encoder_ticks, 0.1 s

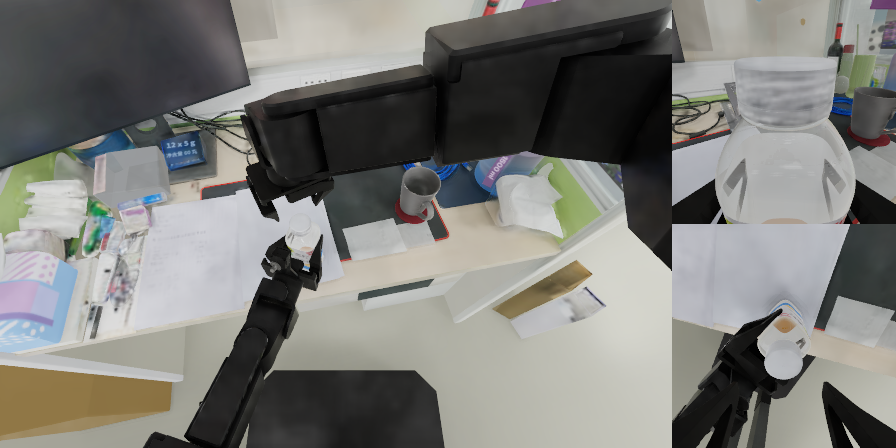R joints -74 -1 100 -91 -95 -65 67, 488 92 226, 0 1 -100, 47 -89 -1, 64. L joints -11 -3 -15 84 -1 -3 18, 496 85 107, 95 -31 1, -31 -95 0, 55. Torso joints 20. Base. Camera 220 24 629, 50 0 -86, 0 -100 0
1202,2033,3182,1017,966,1309,2812,64,1921,2015,1880,3006,2041,2016,2250,55,20,0,0,2048

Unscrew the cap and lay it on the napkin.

1209,2033,3184,1023,968,1313,2808,66,1921,2015,1880,3006,2041,2016,2250,15,20,0,0,2048
